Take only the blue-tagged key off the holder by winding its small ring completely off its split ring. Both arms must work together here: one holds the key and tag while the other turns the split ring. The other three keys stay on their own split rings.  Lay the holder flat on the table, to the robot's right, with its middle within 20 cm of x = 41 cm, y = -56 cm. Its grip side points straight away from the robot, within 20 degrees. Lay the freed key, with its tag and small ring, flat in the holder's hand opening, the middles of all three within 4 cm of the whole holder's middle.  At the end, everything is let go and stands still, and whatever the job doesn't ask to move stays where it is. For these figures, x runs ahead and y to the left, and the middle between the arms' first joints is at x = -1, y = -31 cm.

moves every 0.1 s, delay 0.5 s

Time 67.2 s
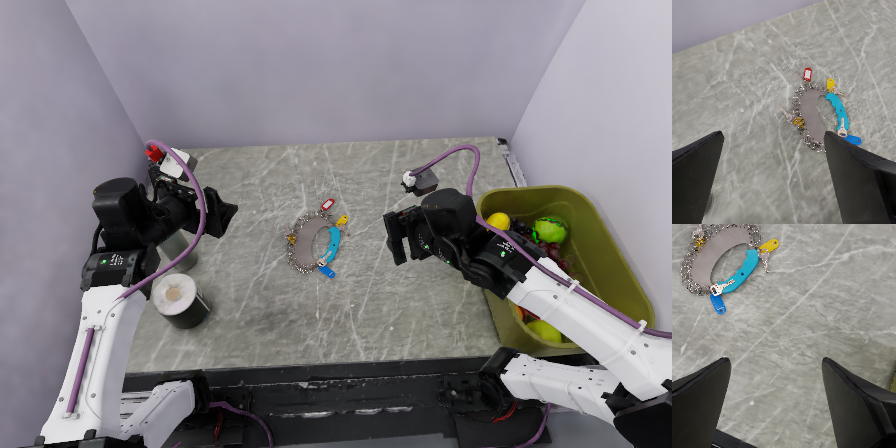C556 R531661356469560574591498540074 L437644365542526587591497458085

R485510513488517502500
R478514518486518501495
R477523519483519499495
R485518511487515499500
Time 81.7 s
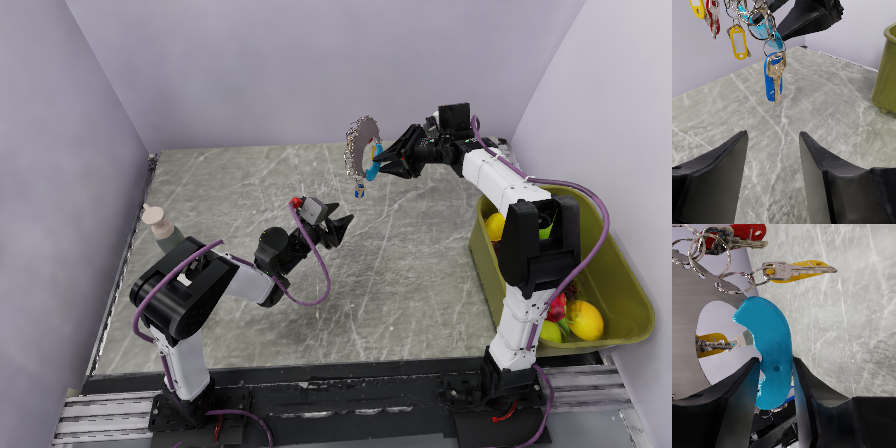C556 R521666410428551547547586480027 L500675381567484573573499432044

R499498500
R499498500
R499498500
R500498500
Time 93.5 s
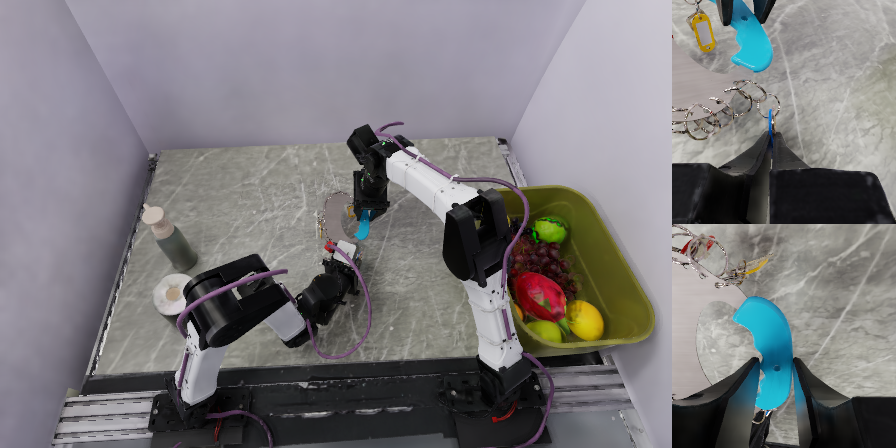C556 R514697392489596527599511502027 L509705364544514589590486458004

R508516495496500493490 L507512497
R508516495496500493490 L508511497
R508516495496500493490 L508511497
R507515496496500494490 L508509497
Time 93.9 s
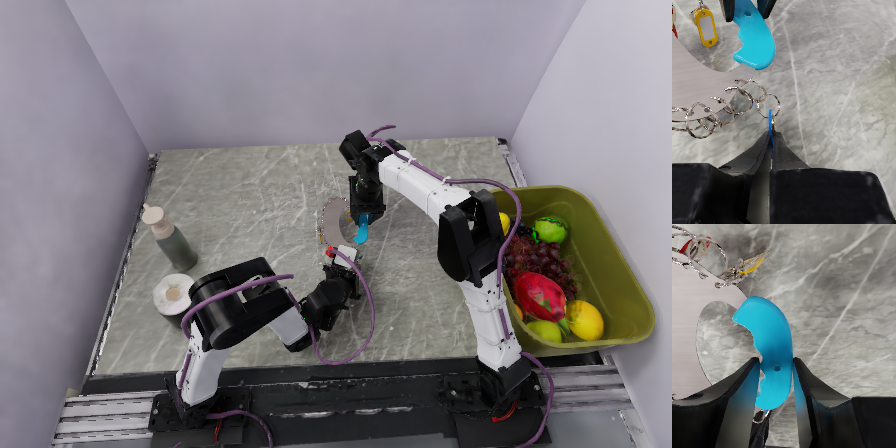C556 R513699390494596526600505504027 L508708362540516590592486463004

R505510496497500496490 L506503497
R503504497 L505498499
R502501498 L503496500
R501500498 L502496501
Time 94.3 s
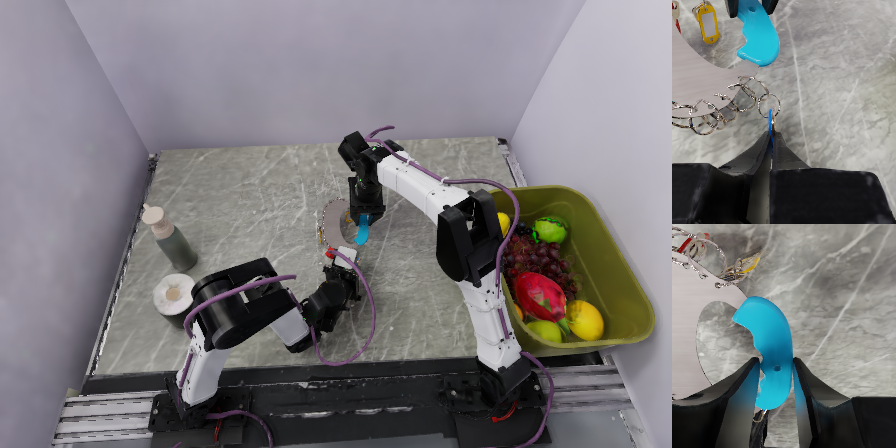C556 R514701390496597525600503504027 L508710362539518590592485463004

R501500498 L502497501
L502496501
L501497501
L500497501
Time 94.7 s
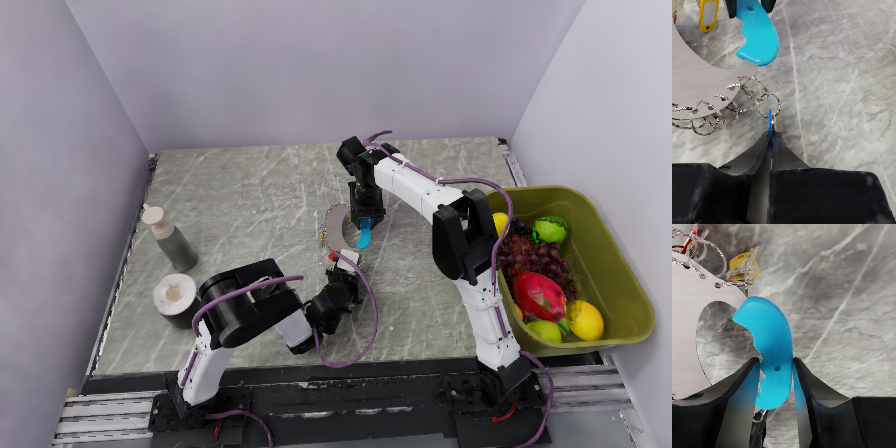C556 R515703390500597523600500504027 L509712361540519590591484463004

L500498501
L499498501
L499499501
L499499501
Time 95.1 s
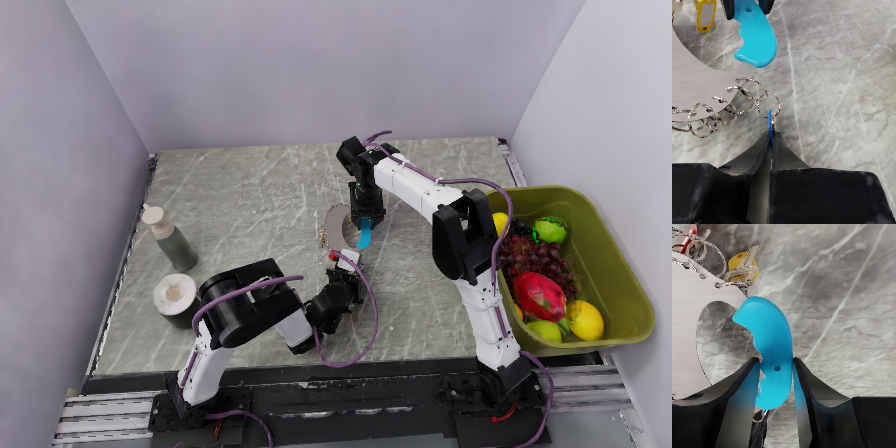C556 R515703390500597523600499504027 L510711361541519589591484462004

L499499501
L499499501
L499499501
L499499501
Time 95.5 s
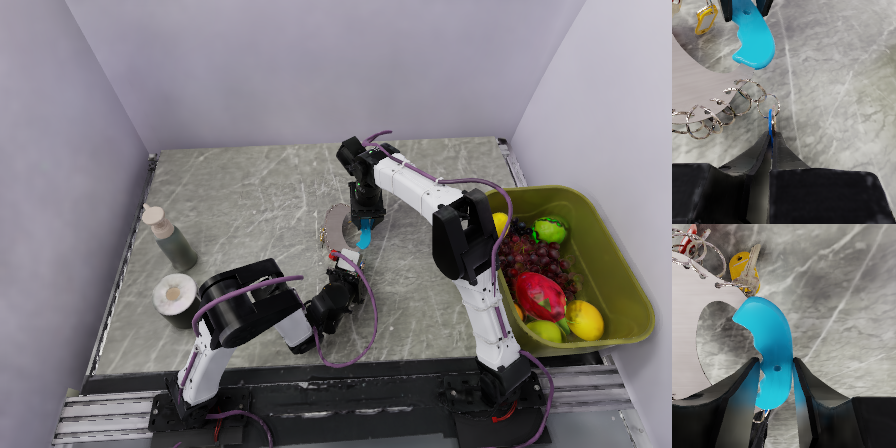C556 R515703390500597523600499504027 L510711361541518589591484462004

L499499501
hold
hold
hold
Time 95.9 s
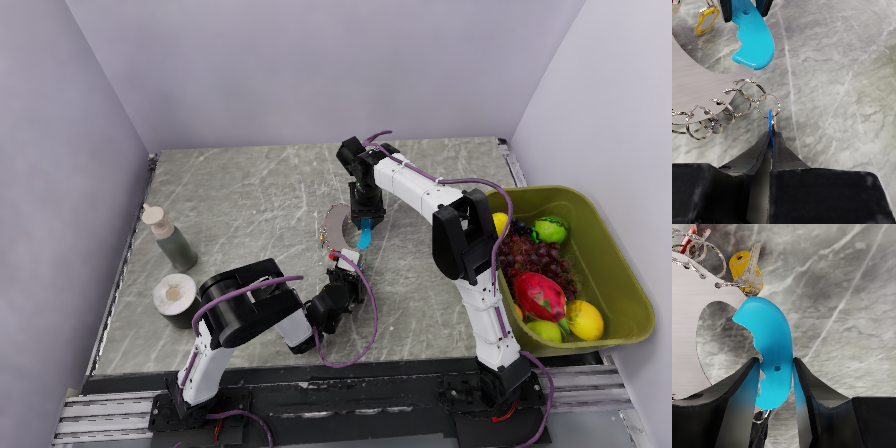C556 R515703390500597523600499504027 L510711361541518589591483462004

hold
hold
R501503499 L500500501496496500497
R501506499 L502500500491493499497
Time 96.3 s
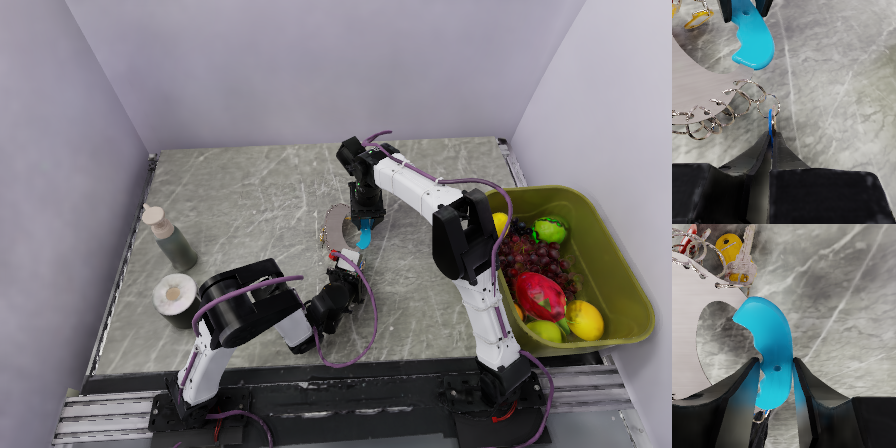C556 R515703390500597523600499504027 L510711361541518589591483462004

R500509499 L503501499486491498497
R500511500 L502500496484491497497
R500511501 L500501496482491495497
R499512501 L497504496482490495497
R499514501 L496506496481491495497
R499514502 L496505496481491494497
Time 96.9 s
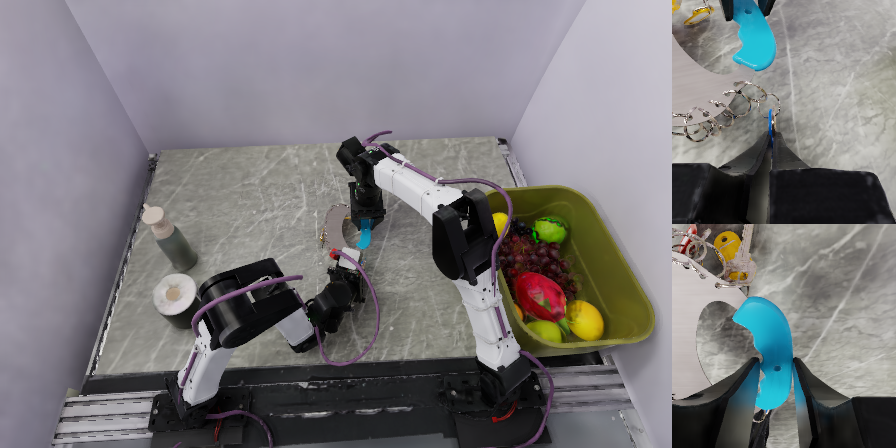C556 R515704389500597523600499504027 L512711361538523590592479466004

R499513503 L495503496481491493497
R499514503 L497501496481491491497
R498515503 L496501497480492490497
R499516502 L496500498480493489497
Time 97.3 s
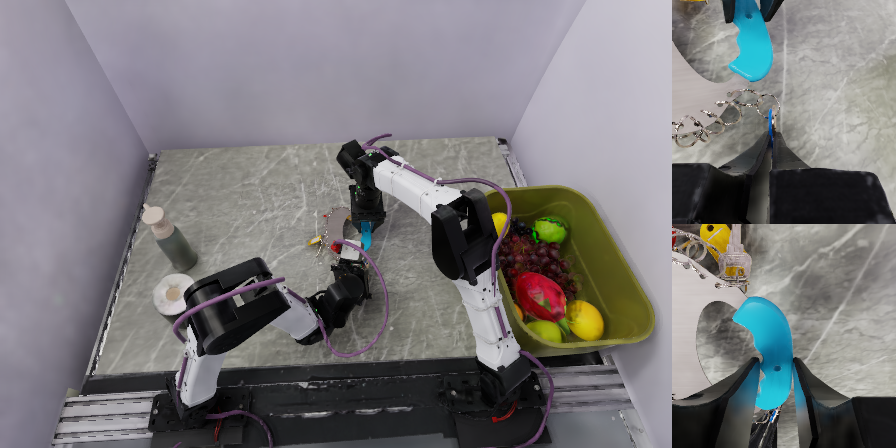C556 R515706389501598522600499504027 L513711360534534588592468477004

R499517502 L495499498479495488497
R500519500 L496498497478496487497
R500519500 L495497498478497486497
R501519499 L494496499478498486497
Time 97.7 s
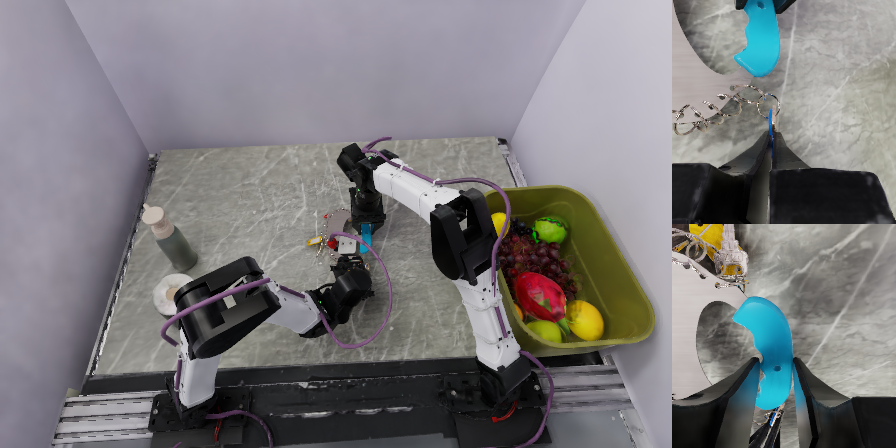C556 R515708389500597523600499504027 L514712359530543585590459488004

R501519498 L494495499479499486497
R501520498 L495494499480500486497
R501519498 L496493498483501485497
R501519498 L497492498484502485497
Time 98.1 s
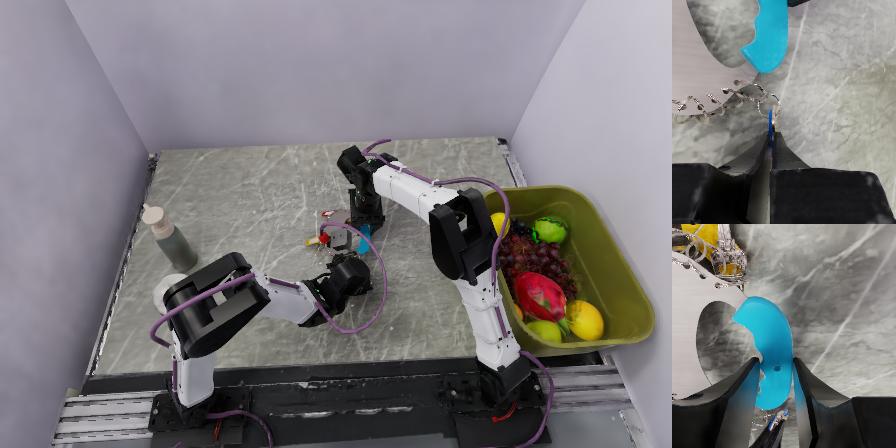C556 R515710390499597524600500504027 L513713359534555576584445502004

R502521497 L496492498485503485497
R503522496497500498490 L495493498486505485497
R503522496497500498490 L494493498486507486497
R502521496497500498490 L493494498486509486497
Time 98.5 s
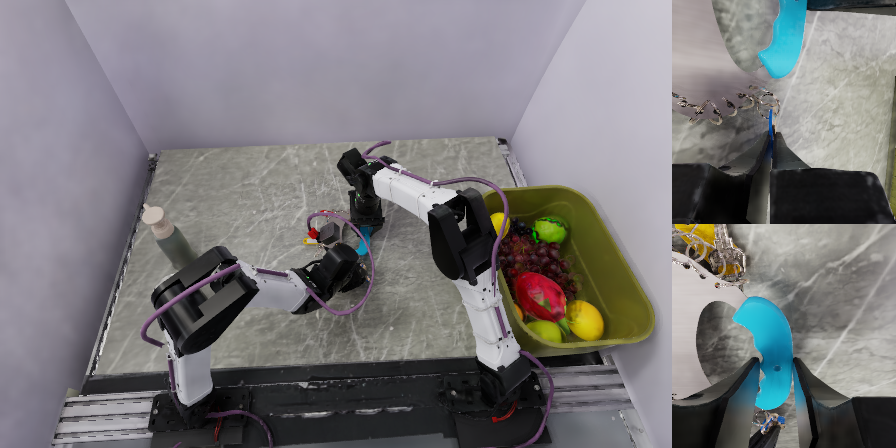C556 R514712390498597525600501504027 L512713360542562566575436513004

R503521495497500498490 L492495498486511487497
R504520494497500498490 L492496498485513487497
R504520494497500498490 L495498496488511491497
R504519495497500498490 L497500495488512492497
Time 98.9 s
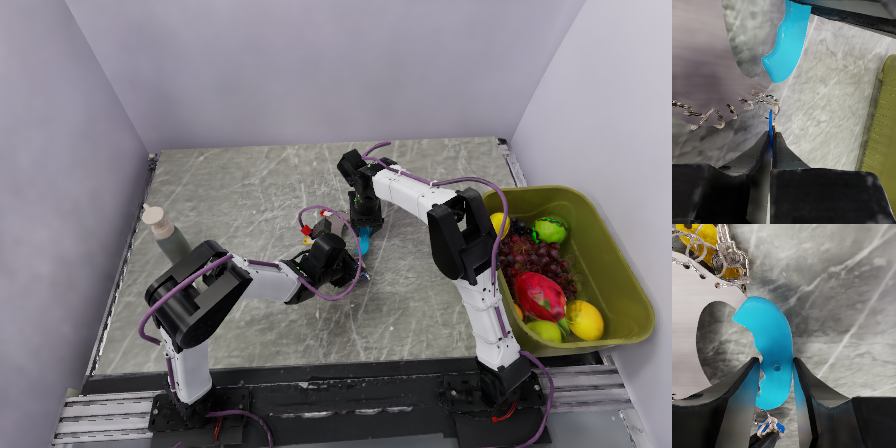C556 R514713391498597526600501504027 L511712361553563557566428520004

R504518496497500498490 L497502493487514493497
R505518495497500497490 L496503494488513494497
R505518495497500497490 L495505494491510497497
R505518495497500497490 L496505491494507499497
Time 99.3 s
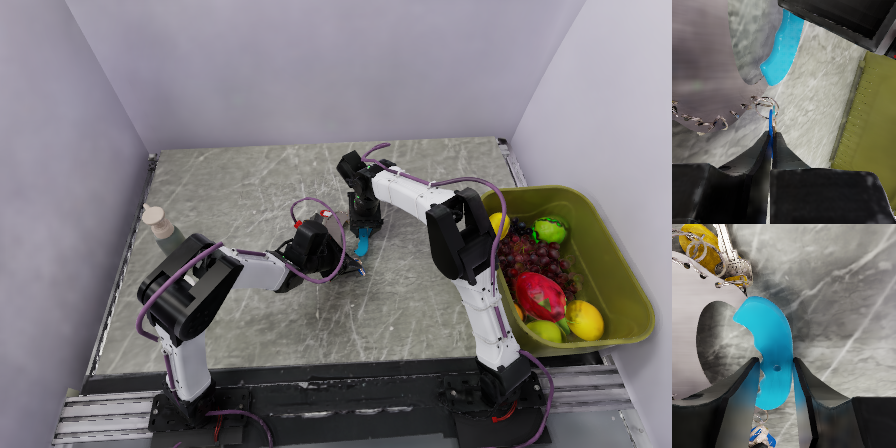C556 R514714391498597526600501504027 L508709363564561546558422523004

R506517495497501497490 L498505489496506500497
R507516494496501497490 L498504492496504501497
R507516493496501496490 L498505494497503501497
R508515493496501496490 L497505496497502501497
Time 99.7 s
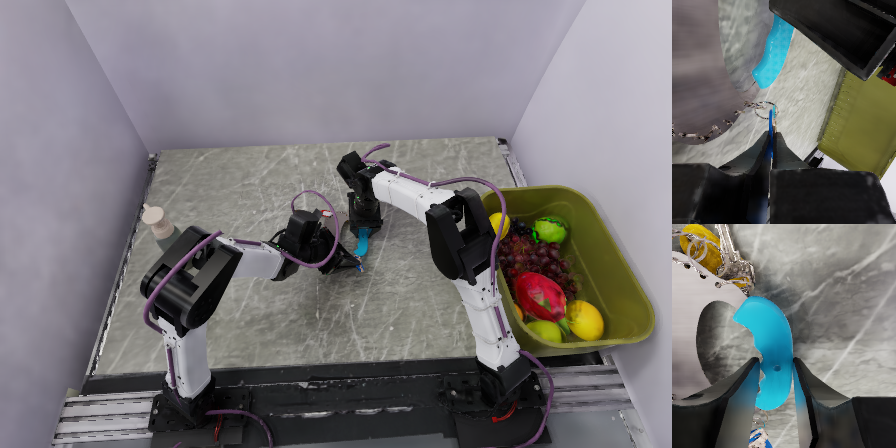C556 R513714391497596526600502504027 L507709364571560537555420524004

R508515493496501496490 L498503498
R508515493496501496490 L498502500
R508515493496501496490
R508515493496501496490 L500499502
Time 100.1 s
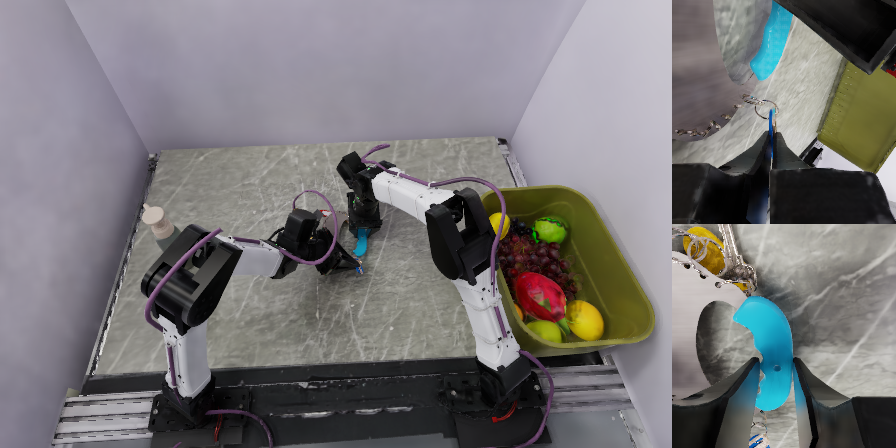C556 R513715391496596527600503504027 L507709362573560533555420524004

R508515493496501496490
R508515493496501496490
R508515493496501496490
R508515493496501496490
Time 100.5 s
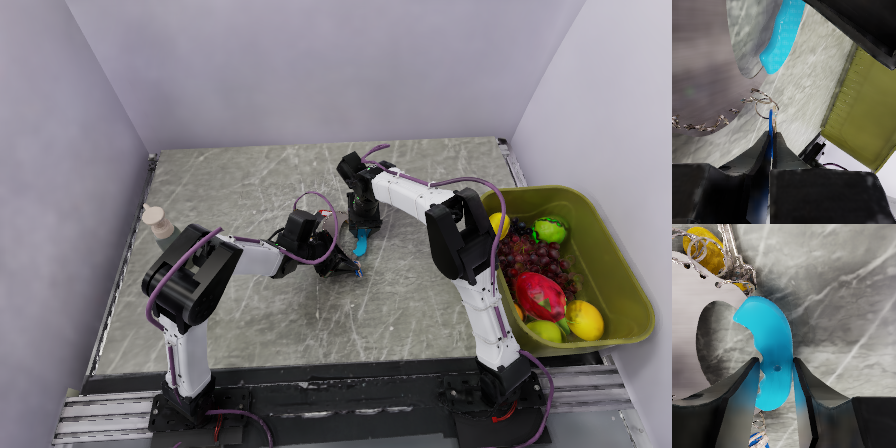C556 R513715391496596527600503504027 L507710361573561530556421525004

R508510494496501496490 L500495502
R509506495496501496490 L500491503
R509503497496501496490 L501488504
R510501498496501496490 L501487505
R511500501496501496490 L503489505
R512501502497500496490 L504491505
R515502503497500497490 L507494505
R519503504497500497490 L510497506
